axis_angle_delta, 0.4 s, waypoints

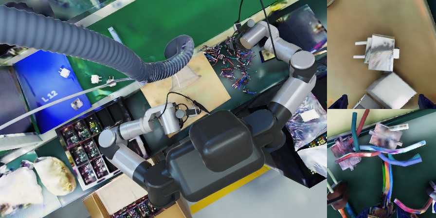R 364 -438 26, 14 0 -99, -26 -97 -4, 26. L 187 29 121, -6 -21 -98, -95 31 -1, 61. Camera 208 93 1383, 3 -2 -100, -46 -89 0

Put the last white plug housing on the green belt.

right position: -0.3 0.1 0.9; rotation: 0.10 0.78 0.62 0.2; gripper: 2.7
left position: 0.0 -0.2 -1.2; rotation: 0.27 0.32 0.91 0.2; gripper: 6.1
